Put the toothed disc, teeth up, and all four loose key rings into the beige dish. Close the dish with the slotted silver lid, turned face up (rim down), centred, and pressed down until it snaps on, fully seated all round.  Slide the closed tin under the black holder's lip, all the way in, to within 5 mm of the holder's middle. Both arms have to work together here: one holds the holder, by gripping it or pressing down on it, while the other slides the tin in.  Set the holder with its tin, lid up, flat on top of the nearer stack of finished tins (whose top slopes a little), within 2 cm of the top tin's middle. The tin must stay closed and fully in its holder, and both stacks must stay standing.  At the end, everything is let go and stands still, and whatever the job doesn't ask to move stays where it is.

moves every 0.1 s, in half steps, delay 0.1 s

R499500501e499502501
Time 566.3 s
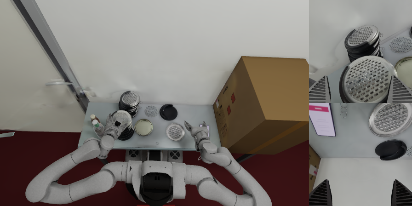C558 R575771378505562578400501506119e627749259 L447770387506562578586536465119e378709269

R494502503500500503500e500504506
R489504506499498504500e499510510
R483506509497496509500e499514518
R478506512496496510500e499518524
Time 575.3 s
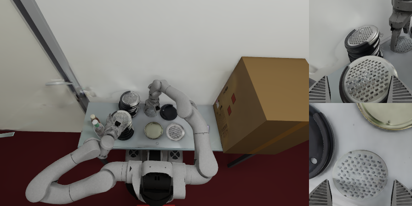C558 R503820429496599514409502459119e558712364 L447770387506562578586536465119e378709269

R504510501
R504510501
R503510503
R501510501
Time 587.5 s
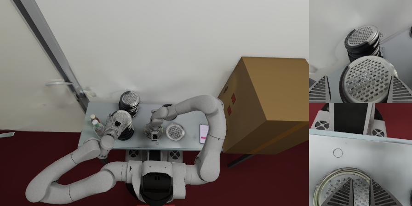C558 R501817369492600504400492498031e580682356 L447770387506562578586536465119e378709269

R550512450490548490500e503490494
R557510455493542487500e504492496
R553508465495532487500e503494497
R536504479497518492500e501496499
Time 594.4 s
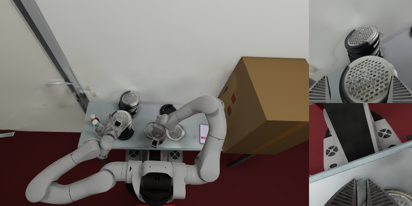C558 R513821357501600498407502536018e580681355 L447770387506562578586536465119e378709269

R499480499
R499490499
R498496496
R498498496
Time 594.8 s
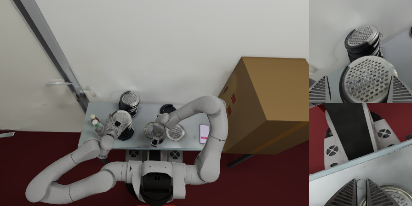C558 R513819358501600498407502536018e581679354 L447770387506562578586536465119e378709269

R498498496
R498498496
R499498499
hold
hold
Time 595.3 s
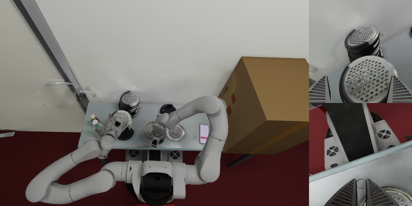C558 R513818357501600498407502536018e581679354 L447770387506562578586536465119e378709269

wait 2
R495500506500498500500e496500502
R479502522500492503500e492506506
R466504542499484504500e486512509
R462506555499478504500e481518512
R468508566499474504500e478520515
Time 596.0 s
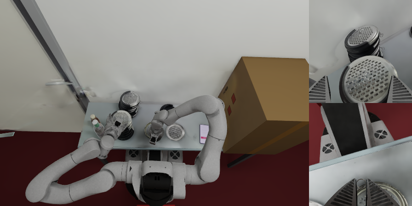C558 R508818363499600498404500529018e579680355 L447770387506562578586536465119e378709269

R478510570500472500500e475524515
R492510570500470497500e475524515
R506510561500474494500e478522512
R513508548501480493500e482518510
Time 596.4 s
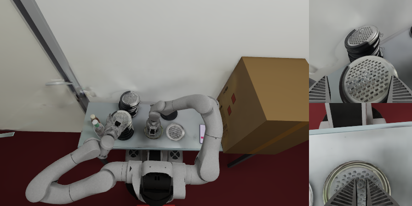C558 R504818377499600498400499510018e575684358 L447770387506562578586536465119e378709269

R511506529500486494500e489514506
R507506510500494497500e496508504
R506506503
R506506500
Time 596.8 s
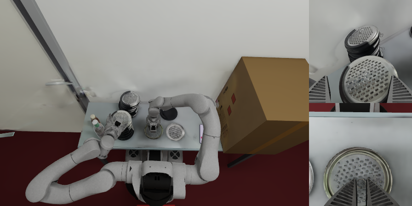C558 R505819383502600499400502502018e573686359 L447770387506562578586536465119e378709269

R504504501
R504504501
R503504500
R503504500
R503504500
hold
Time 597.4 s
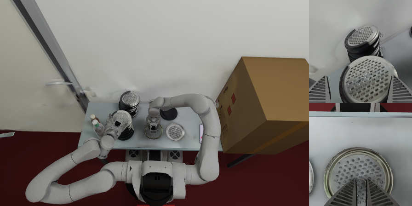C558 R506819383502600499400502502018e573686359 L447770387506562578586536465119e378709269

hold
hold
hold
R500498500500500500514
R500498500500500500514
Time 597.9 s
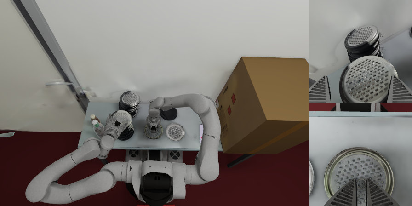C558 R506819383502600499400502502020e573686359 L447770387506562578586536465119e378709269

R500498500500500500510
hold
hold
hold
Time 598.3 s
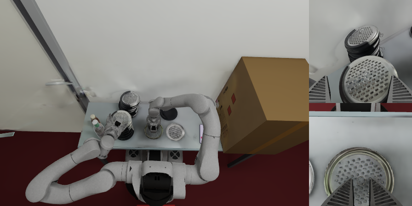C558 R506819383502600499400502502031e574686359 L447770387506562578586536465119e378709269

R509496503e507498498
R530492512e524496495
R563486524503500497500e546492489
R591478531503502497500e567490481
R618472532503504497500e585490471
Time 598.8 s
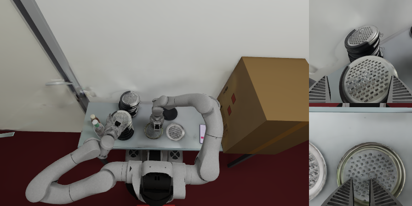C558 R515818386504600500400504502031e580686357 L447770387506562578586536465119e378709269

R637470527501506496500e602494459
R646472514501506496500e610500447
R653478498e614506434
R651484480500504500500e615516422
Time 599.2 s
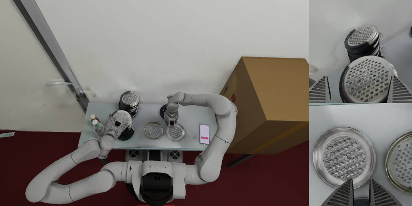C558 R543813390508600501400508504031e599685349 L447770387506562578586536465119e378709269

R642490466e611528412
R625498453497502503500e601540408
R604506442496500504500e586548406
R585516437496500507500e574554405
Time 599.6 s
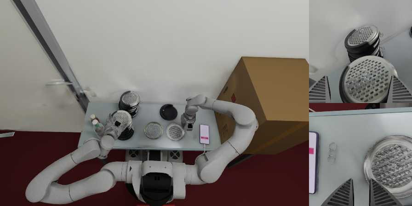C558 R572813383509600500401509505031e620691332 L447770387506562578586536465119e378709269

R563522436497500509500e560560408
R542522441499498507500e546560414
R525522447500496508500e533556427
R514520456500496508500e522548439
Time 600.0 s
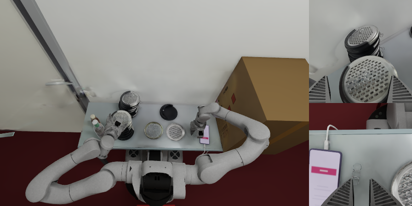C558 R585818370506600498400506503031e631702316 L447770387506562578586536465119e378709269

R503512470500498506500e514538456
R500508483e508524474
R498504493e503510489
hold
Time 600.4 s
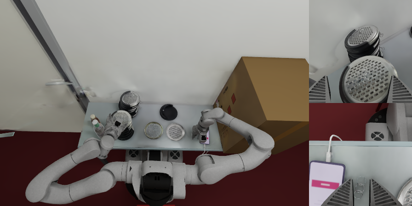C558 R587820365503600498400503502031e634708308 L447770387506562578586536465119e378709269

hold
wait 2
R500502500501500501493
R501506501501500501493
R500506500
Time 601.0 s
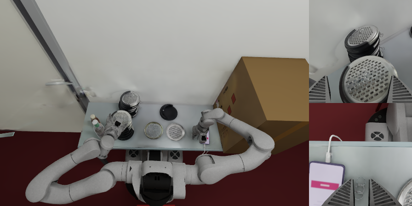C558 R587820365502600499400502502026e634709307 L447770387506562578586536465119e378709269

R500506500e499488507
R499506501e497488509
R502502510
R502504507
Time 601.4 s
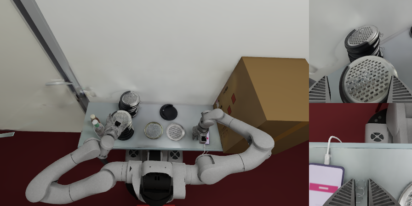C558 R587822364502600498400502501024e634708307 L447770387506562578586536465119e378709269

R500506503
R499504504
R499504504
R499504504
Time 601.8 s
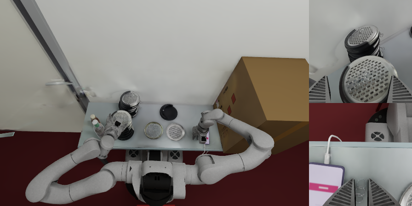C558 R587823364502600498400502501024e634708307 L447770387506562578586536465119e378709269

R499504504
R500504506
R502504504
R500504503
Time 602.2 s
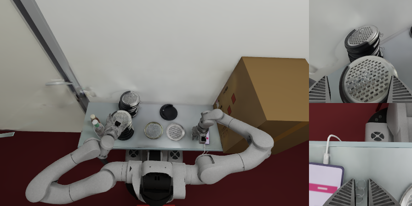C558 R587823364502600498400502501024e634708308 L447770387506562578586536465119e378709269

R500504503
R497502503
hold
hold
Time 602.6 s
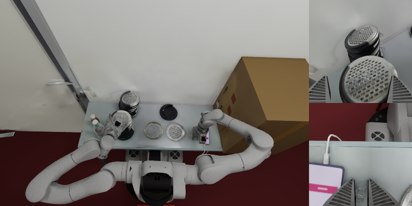C558 R587824365502600499400502502024e634708308 L447770387506562578586536465119e378709269

hold
hold
R499502501
hold
hold
hold
hold
hold
R501502501
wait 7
R501500501500500500490
R501500501500500500490
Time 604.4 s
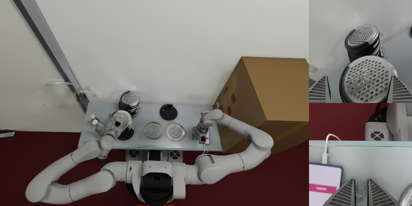C558 R586824365502600499400502502022e634708308 L447770387506562578586536465119e378709269

R503500500500500500494
hold
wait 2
R500488497
R500476497
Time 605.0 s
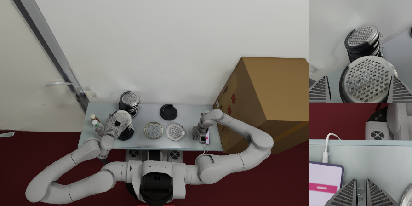C558 R587824365502600499400502502017e634708308 L447770387506562578586536465119e378709269

R500474497
R500486497
R498496496
R500500494
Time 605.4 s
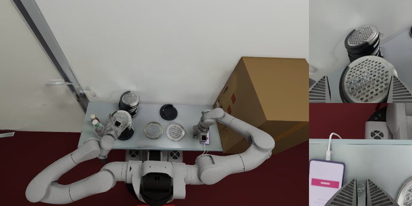C558 R587820366502600500400502502017e634708307 L447770387506562578586536465119e378709269

R500500494
R500500494
R500500494
R498500496
R500500497
hold
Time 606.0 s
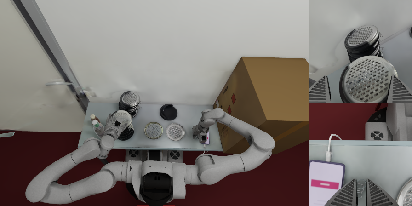C558 R587820365502600499400502502017e634707307 L447770387506562578586536465119e378709269

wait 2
R499496504e497492509
R492490514500502497500e495482520
R483482533e488468539
R472478547504504496500e482458554
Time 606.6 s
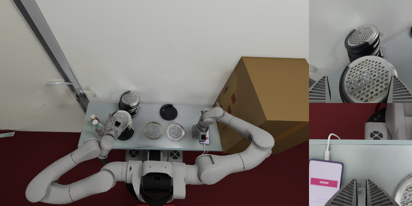C558 R585819367502600499400502502017e633705310 L447770387506562578586536465119e378709269

R455476556505504494500e471448566
R434474564507502496500e457442583
R413480563e442442594
R391486557503500497500e426448601
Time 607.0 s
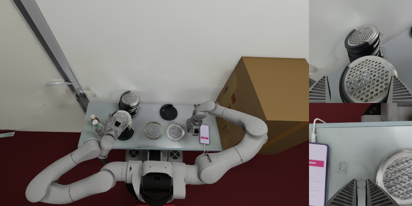C558 R574813378504600502400504505017e626695324 L447770387506562578586536465119e378709269

R370496545503500497500e411456603
R352506528e398466599
R342516507500496500500e388476592
R338526485e382488581
